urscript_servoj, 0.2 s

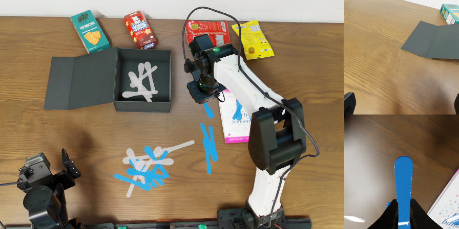R joints 16 117 91 -64 0 -5, 378 -149 81, 1 0 -100, 36 -93 1, 11. L joints 11 1 7 -29 -3 -7, 211 304 135, 89 25 -39, 30 -95 8, 90. Camera 31 45 924, 33 -10 -94, -11 -99 7
servoj([0.2778, 2.0461, 1.5928, -1.1088, 0.0014, -0.0916]) # right
rq_move(224) # right
servoj([0.1843, 0.0162, 0.1185, -0.5087, -0.0602, -0.1243]) # left
rq_move(0) # left

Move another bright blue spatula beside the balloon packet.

servoj([0.2465, 2.1209, 1.5853, -1.0654, -0.0042, -0.0492]) # right
rq_move(255) # right
